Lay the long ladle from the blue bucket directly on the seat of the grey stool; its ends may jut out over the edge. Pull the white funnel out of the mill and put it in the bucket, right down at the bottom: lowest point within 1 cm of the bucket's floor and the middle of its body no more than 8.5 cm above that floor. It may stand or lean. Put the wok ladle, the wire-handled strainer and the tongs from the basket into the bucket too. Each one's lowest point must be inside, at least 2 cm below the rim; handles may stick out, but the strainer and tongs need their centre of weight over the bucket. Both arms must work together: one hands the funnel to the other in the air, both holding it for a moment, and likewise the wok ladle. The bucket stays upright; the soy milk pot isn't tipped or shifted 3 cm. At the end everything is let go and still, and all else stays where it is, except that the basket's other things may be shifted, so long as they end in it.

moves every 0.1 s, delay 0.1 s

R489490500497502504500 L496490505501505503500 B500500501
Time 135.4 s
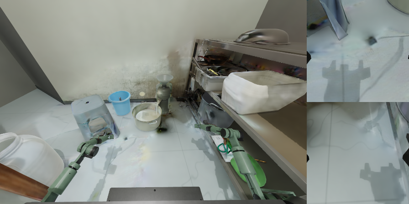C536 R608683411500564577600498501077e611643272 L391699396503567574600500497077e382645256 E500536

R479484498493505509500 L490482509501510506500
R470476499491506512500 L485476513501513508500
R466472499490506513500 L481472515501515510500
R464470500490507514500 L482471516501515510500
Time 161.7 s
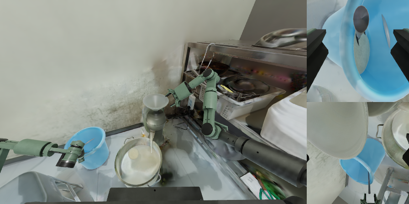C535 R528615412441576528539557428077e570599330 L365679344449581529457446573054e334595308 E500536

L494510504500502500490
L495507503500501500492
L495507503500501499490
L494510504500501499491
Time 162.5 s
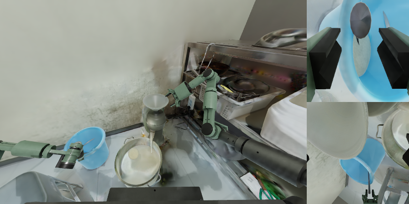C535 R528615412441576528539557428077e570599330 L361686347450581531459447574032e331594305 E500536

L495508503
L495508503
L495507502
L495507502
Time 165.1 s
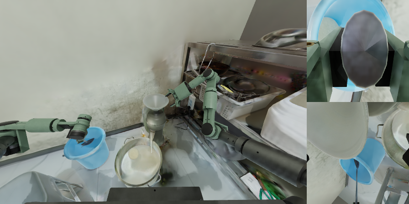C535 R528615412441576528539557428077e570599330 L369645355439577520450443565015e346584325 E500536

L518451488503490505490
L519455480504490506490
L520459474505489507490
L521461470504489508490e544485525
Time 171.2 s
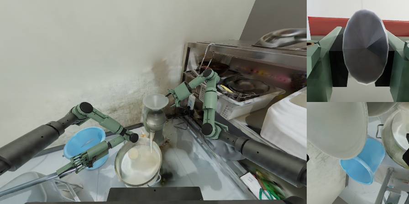C535 R528615412441576528539557428077e570599330 L398625293433481428518402509015e416577343 E500536

L499514499501500498490
L499513499
L500513500501500498490
L500514500501500497490
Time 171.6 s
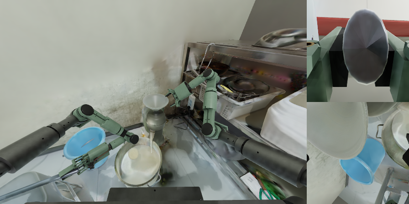C535 R528615412441576528539557428077e570599330 L398631293433483428516402508015e416580342 E500536

L499514500
L499514499501500498490
L500508499
L500508500501500499490
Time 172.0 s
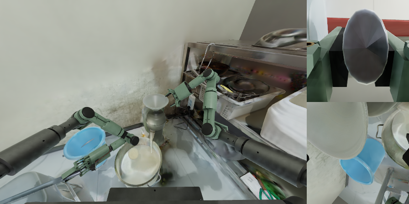C535 R528615412441576528539557428077e570599330 L398636293432487428513401506015e417583341 E500536

L500513500501500498490
L500514499
L499514499501500498490
L499508500
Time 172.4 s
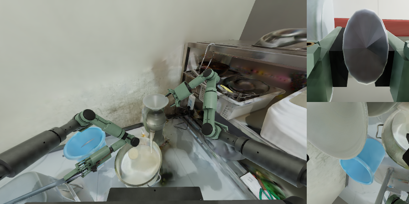C535 R528615412441576528539557428077e570599330 L398642292432490428510401505015e417586340 E500536

L500508500501500499490
L500513500501500498490
L500514500
L500508499
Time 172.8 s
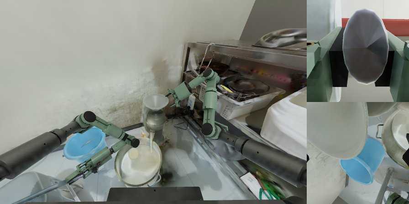C535 R528615412441576528539557428077e570599330 L398646293432492427508400504015e418588339 E500536

L500506499
L499509500
L499510500
L500510500
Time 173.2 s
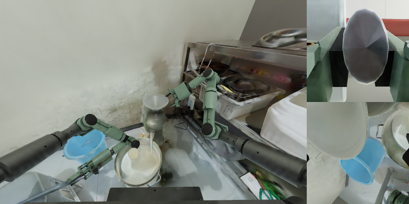C535 R528615412441576528539557428077e570599330 L397650292432492427508400504015e419591337 E500536

L500506499500500499532
L500501499500500499532
L500500500500501500528
L500501500500500500510
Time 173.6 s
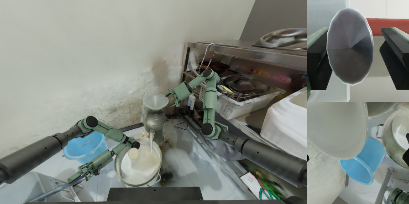C535 R528615412441576528539557428077e570599330 L397651292431492428508400504046e420593336 E500536

hold
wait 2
L506500500
L512501500
L514501500
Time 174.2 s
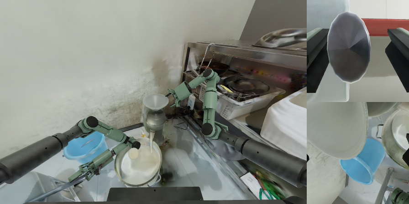C535 R528615412441576528539557428077e570599330 L400651292431492428508400503046e421594336 E500536

L514501500
L513501499
L513501499
L514501499
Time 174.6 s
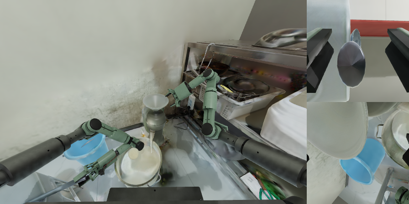C535 R528615412441576528539557428077e570599330 L405651292431492428508400503046e426595333 E500536

L514500499500501499500
L514500499
L514500500
L513501499
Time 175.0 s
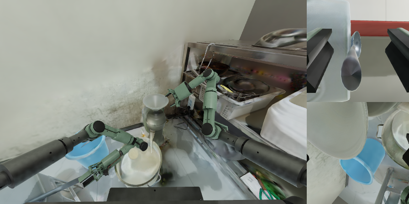C535 R528615412441576528539557428077e570599330 L412651292431493428508400503046e431596331 E500536

L511501499501500499500e505504495
L508500500e502503497
L514492497503503494500
L520485494506506489500
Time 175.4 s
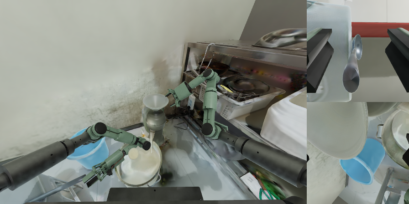C535 R528615412441576528539557428077e570599330 L416651291429497429503400501046e433594331 E500536

L518486496506506489500
L513488498505505492500
L507494499503502496500
L501498500
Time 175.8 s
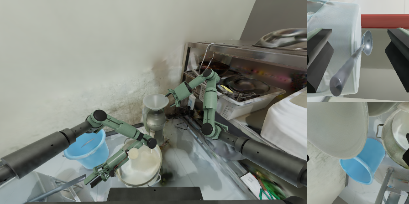C535 R528615412441576528539557428077e570599330 L423645290425511435491401494046e435582336 E500536

hold
hold
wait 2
R498505500499500500486
R496510500499500500486
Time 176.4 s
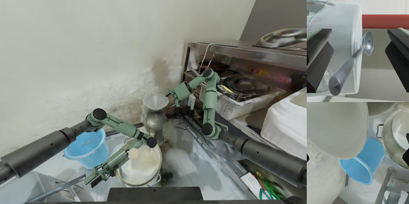C535 R528616412441576528539557428074e570600329 L423646290425511435491401494046e435581336 E500536

R495511500500500501477
R494511500500500501488e509511496
R494512500500500500481e511511498
R496512500500500500488
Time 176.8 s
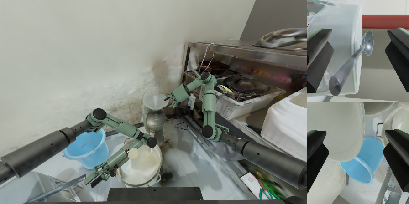C535 R525621412440575527539557428044e571603328 L423646290425511435491401494046e435581336 E500536

R495512501499501501486
R493512502499500501494
R493509502e507505499
R494508502e508506500
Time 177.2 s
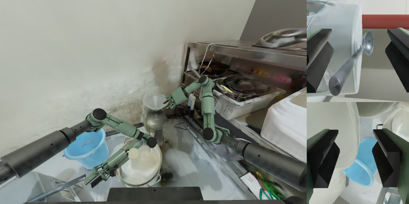C535 R522626413439575527538557427030e572605327 L423646290425511435491401494046e435581336 E500536

R494508503
R494508503
R494507502
R494507502
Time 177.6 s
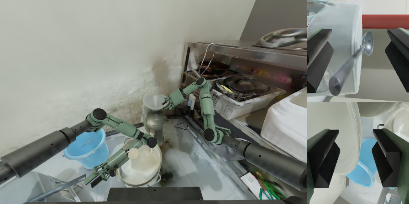C535 R520629414439575527538557427030e574606327 L423646290425511435491401494046e435581336 E500536

R494508503e507504500
R494508503e508504500
R495508503
R494508502
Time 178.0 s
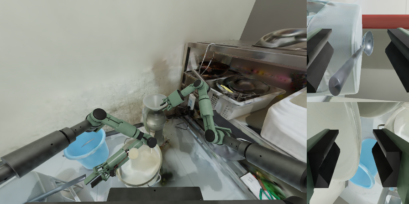C535 R518632416440575527538557427030e575607327 L423646290425511435491401494046e435581336 E500536

R496504501500500500470
R499501500500500500470
R500500500500500500482
R500500500500500500492
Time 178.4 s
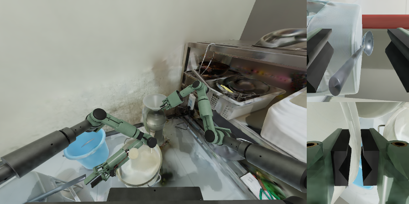C535 R517634416440575527538557427009e575607327 L423646290425511435491401494046e435581336 E500536

R500500500500500500492
R500499500500500500492
R500488500
R500477501
R500472501
R500470501e505488511
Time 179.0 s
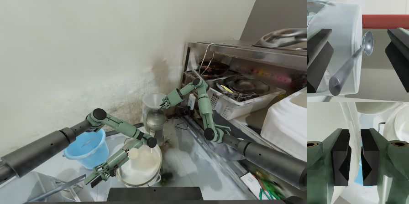C535 R516627415440575526538556426009e574604329 L423646290425511435491401494046e435581336 E500536

R500473501e506489510
R500476501
R500486501
R500496501
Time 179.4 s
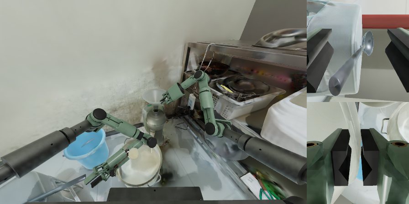C535 R516617416440575526538556426009e575600332 L423646290425511435491401494046e435581336 E500536

hold
hold
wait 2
R479503474495497505492e490509490
R443505426484492516492e473523472
